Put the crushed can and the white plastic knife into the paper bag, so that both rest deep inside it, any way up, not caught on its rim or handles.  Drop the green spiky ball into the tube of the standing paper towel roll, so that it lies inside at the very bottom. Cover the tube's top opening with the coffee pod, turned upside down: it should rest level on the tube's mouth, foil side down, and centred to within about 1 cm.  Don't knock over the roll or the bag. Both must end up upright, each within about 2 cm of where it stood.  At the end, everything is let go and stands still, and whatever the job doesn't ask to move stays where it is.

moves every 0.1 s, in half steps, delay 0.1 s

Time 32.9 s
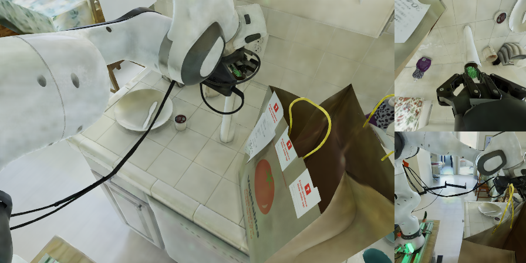C551 R531615394535583543422500563029e438553271

R497498507
R497498507
R497498507503500498520
R499500506503500498520
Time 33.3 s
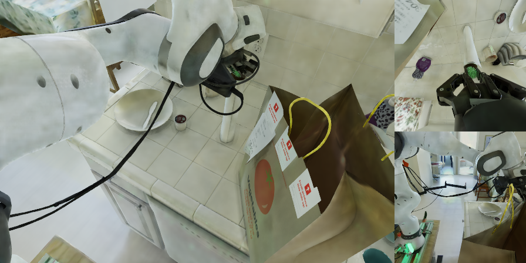C551 R530615394535583544422500563029e438553271

R499500503502502499520
R501500502502502499513
hold
hold
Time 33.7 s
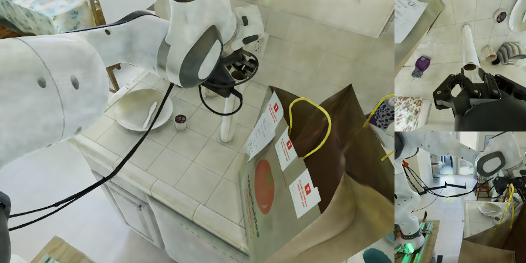C551 R530615395536582545422500563049e438553271

hold
hold
hold
hold
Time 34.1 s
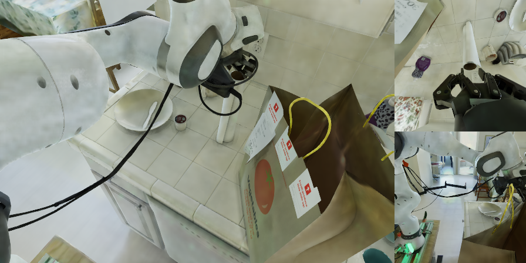C551 R530615395536582545423500563049e438553271

hold
hold
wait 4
R474486495499498494500
R448474492497498488500
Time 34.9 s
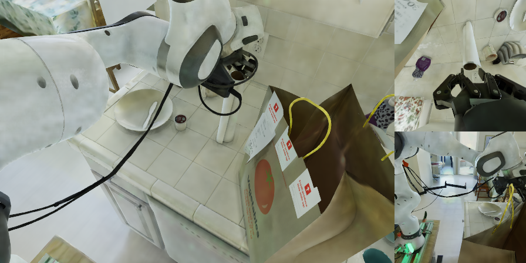C551 R530615395537582544423500563049e437553270

R422462487498498485500
R428466486497498488500
R423482489499498487500
R420502493498498485500
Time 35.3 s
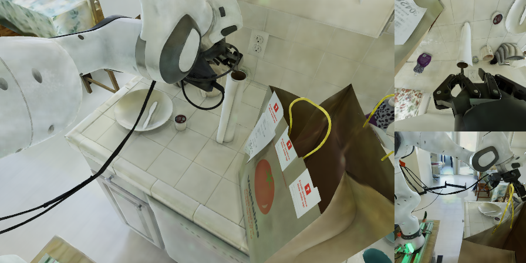C551 R521610395542579544422506562049e433552266

R413516500499498484500
R430516501500498488500
R438530503501496490493
R445540506500494488493
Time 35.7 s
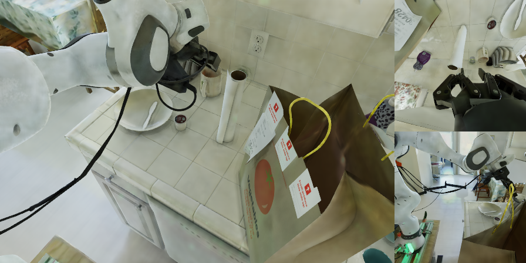C551 R509612396547576544422513561048e427552262

R444554511502494487494
R454548510501496490500
R459552509502494492500
R461554510505494492500
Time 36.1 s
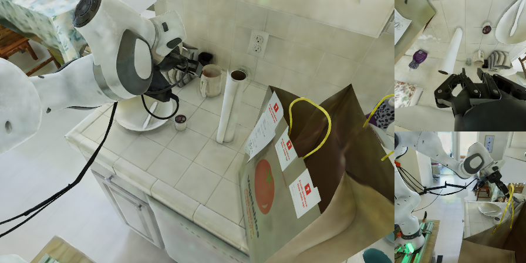C551 R498620398550573546420518557042e425552262

R458562512505492492500
R468552508503494493500
R465556512502492496495
R466558517502490496494
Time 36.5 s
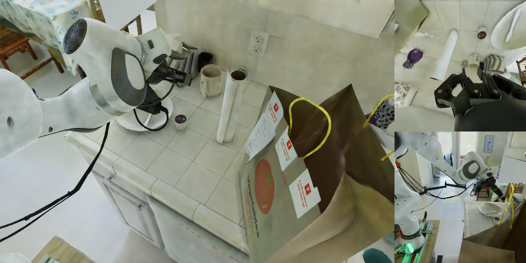C551 R492628399550571549419520554041e424552263

R460566522503488498495
R470556521503490501500
R467558523501490502500
R465558527502488503500
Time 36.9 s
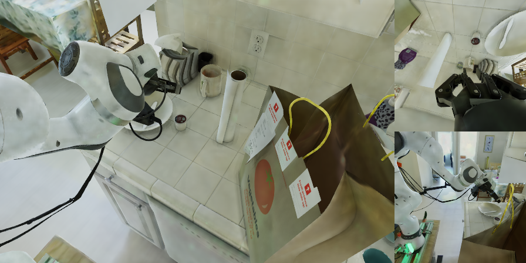C551 R484639401548570553415521549036e425553266

R457564529502486503500
R466552525502488503500
R467556527501488506495
R467556530501486506495
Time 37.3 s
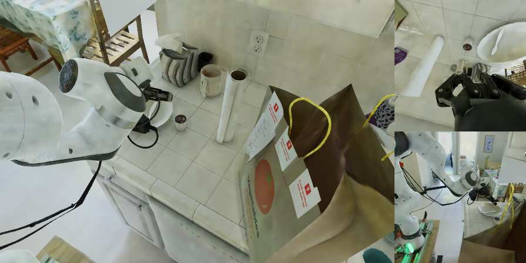C551 R477648403544570556412521543035e427553270

R460564534503484508500
R470548535503488508500
R469548541503488508500
R466550544504486510500
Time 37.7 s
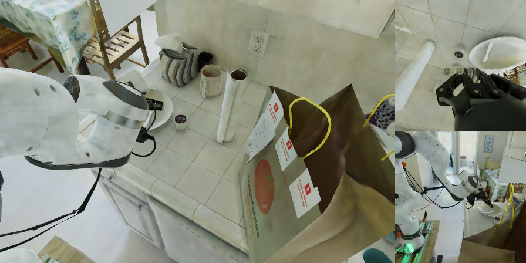C551 R470658403538571558409520536031e432554274

R460556546504484510500
R468546543502486511500
R471542544502488511500
R475534544504490510500
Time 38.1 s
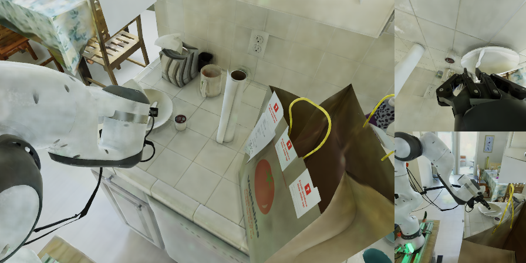C551 R464667405532573560406517529031e438555279

R476528541504490507500
R479522541504492507500
R482516539504494507500
R485510537503494505500
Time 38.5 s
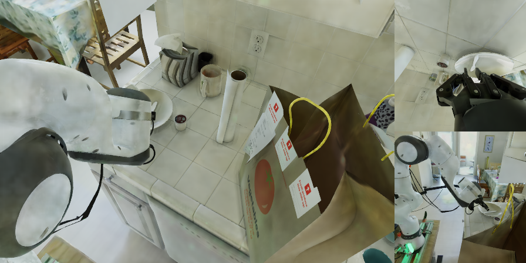C551 R459673406526574562404514524031e443557283

R490508534505496504500
R492506533505496504500
R492506533505496504500
R492504533504496502500
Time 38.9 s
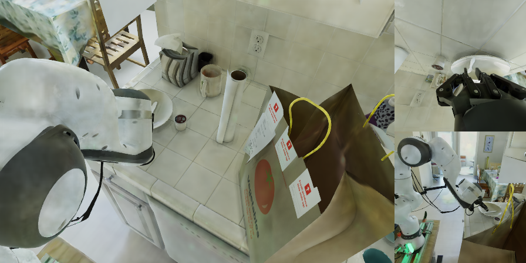C551 R457676407523575562403513521031e445558285

R497502533
R500496531
R505492530
R506490529
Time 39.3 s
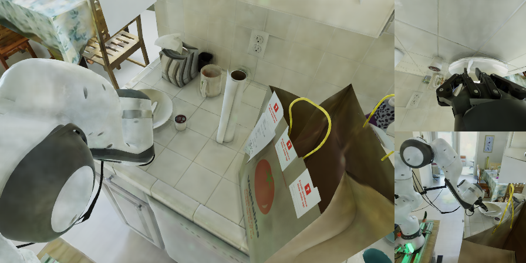C551 R456678408522575562403512519031e447559287

R505490527
R505490527
R505492523
R505496516
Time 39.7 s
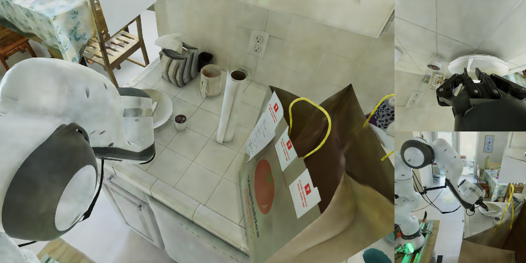C551 R456676410521574564403511519031e448560287

R505500509
R505502504
R504502500
R503500498
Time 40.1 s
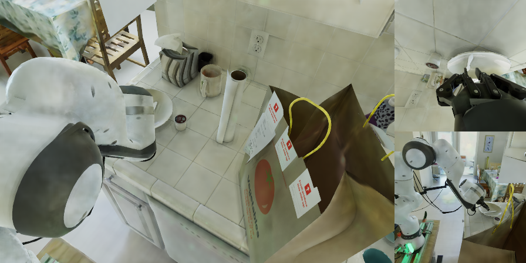C551 R456676412521574564402511519031e448560288

R502500496
R502498496
R502498496
R502498496
R502498496
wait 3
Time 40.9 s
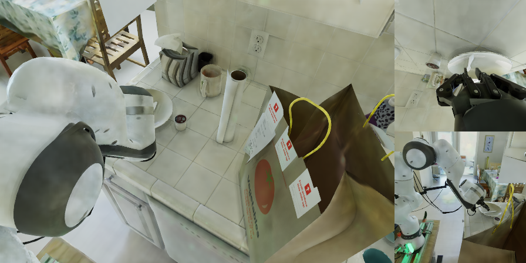C551 R456676412522574564403511520031e449560288

hold
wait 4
R498500497
R498502497
hold
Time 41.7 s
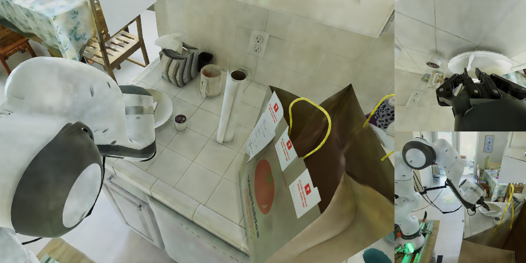C551 R456676412522574564403512520031e448560288

hold
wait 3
R500506500
R500512500
R500516500
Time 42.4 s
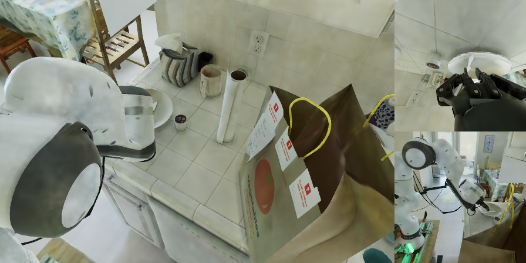C551 R456676411522574564403512520031e448560288

R500520500
R498522501
R498524504
R496528505
